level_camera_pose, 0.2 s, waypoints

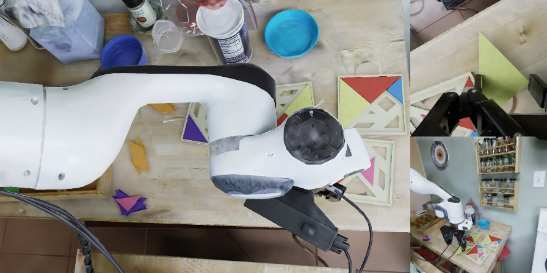R 3 817 154, -4 100 3, -86 -5 52, 59. Camera 856, -22 93 30, 97 23 0
R501704289496600503414495552059

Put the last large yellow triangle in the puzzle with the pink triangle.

R506704289500600500430500571049
